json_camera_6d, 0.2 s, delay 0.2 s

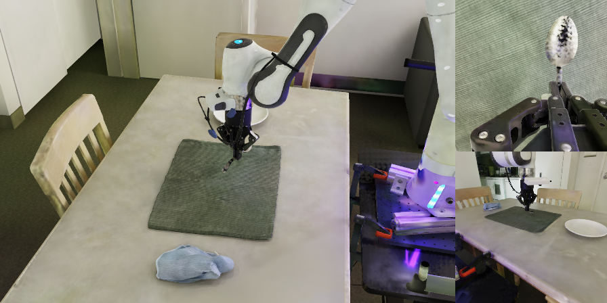R 29 9 1417, -1 83 56, 85 30 -43, 7. Camera 892, 1 -82 -57
{"arm": {"position": [0.029, 0.009, 1.417], "rotation": [0.519, -0.473, 0.712, 0.855, 0.295, -0.427], "gripper": 0.007}}

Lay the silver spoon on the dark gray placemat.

{"arm": {"position": [0.009, 0.036, 1.370], "rotation": [0.819, -0.325, 0.473, 0.574, 0.470, -0.671], "gripper": 0.000}}
